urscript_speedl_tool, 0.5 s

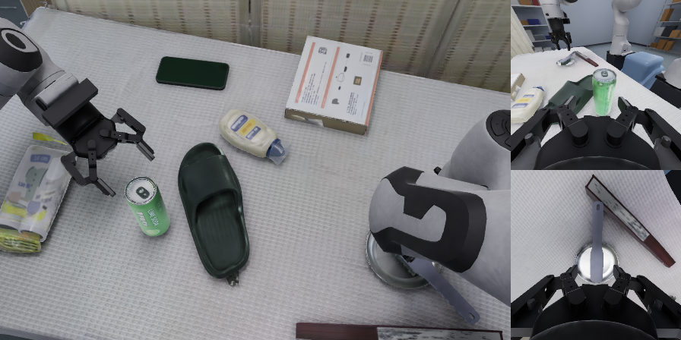R 282 769 292, 0 100 0, -82 0 -58, 72. L -215 756 410, 69 45 -57, -65 2 -76, 85. Camera 867, 0 87 48, 100 0 0

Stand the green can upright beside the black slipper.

speedl(in_tool([0.000, 0.000, 0.000, 0.00, 0.00, 0.00]), a=5) # right
rq_move(39) # right
speedl(in_tool([0.018, -0.031, 0.033, 0.29, -0.12, -0.56]), a=5) # left
rq_move(120) # left
